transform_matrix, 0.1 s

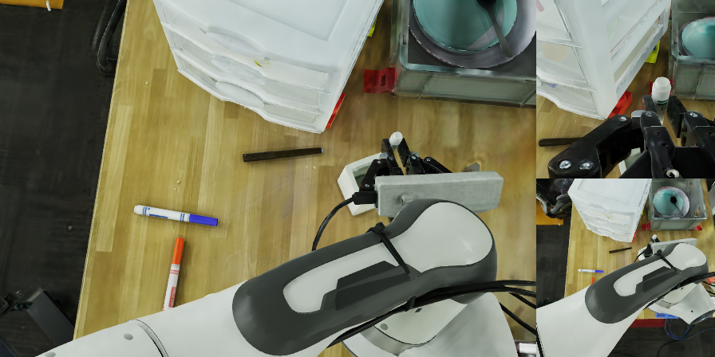R 793 -159 205, 53 67 -52, 75 -65 -7, 14. Camera 513 -197 955, 17 17 -97, 71 -70 0
matrix: 0.384 0.754 0.533 0.793 0.350 -0.653 0.671 -0.159 0.854 -0.071 -0.515 0.205; gripper: 0.014

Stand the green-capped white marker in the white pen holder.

matrix: 0.379 0.752 0.539 0.795 0.348 -0.655 0.671 -0.158 0.858 -0.067 -0.510 0.159; gripper: 0.000
